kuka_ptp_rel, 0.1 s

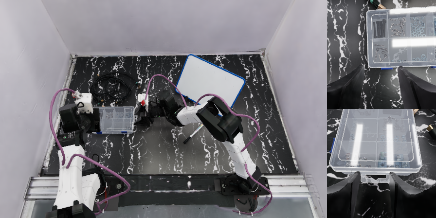R joints 45 129 72 37 -43 -13, 307 166 43, -1 97 -25, 100 1 -1, 42. L joints 14 45 36 -31 10 12, 245 342 135, 78 1 -63, -2 -100 -5, 51. Camera -182 29 957, 51 0 -86, 0 -100 -1

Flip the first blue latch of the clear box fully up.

R: GRIP(30.2)
L: PTP_REL {A1 0.10, A2 -2.40, A3 -2.04, A4 0.08, A5 0.03, A6 -0.29}
L: GRIP(51.8)
